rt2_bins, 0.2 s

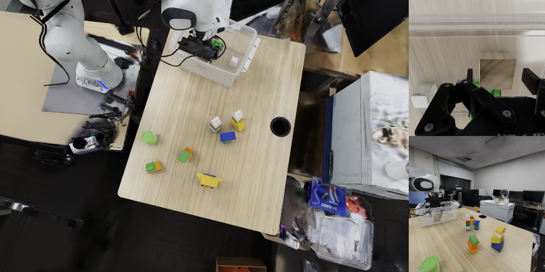R 461 90 55, 0 0 -100, -95 30 -1, 77. Camera 531 -458 876, -3 22 -98, 99 12 0

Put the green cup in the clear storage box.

0 124 119 157 128 128 128 33
